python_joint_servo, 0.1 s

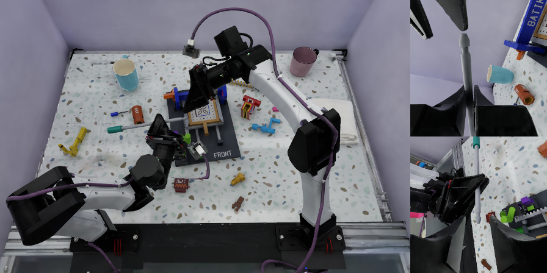R joints 31 118 117 -54 -60 -5, 312 59 249, -21 89 -40, 74 -13 -66, 39. L joints -55 78 17 67 -43 83, 296 132 206, 98 -20 8, 3 -22 -98, 9. Camera -168 10 949, 48 0 -88, -1 -100 0
right.servo_j([0.542, 2.061, 2.041, -0.937, -1.050, -0.082])
right.gripper.move(0.039)
left.servo_j([-0.960, 1.354, 0.299, 1.170, -0.744, 1.446])
left.gripper.move(0.009)

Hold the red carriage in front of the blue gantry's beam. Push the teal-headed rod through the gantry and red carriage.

right.servo_j([0.557, 2.055, 2.007, -0.877, -1.039, -0.054])
right.gripper.move(0.040)
left.gripper.move(0.000)
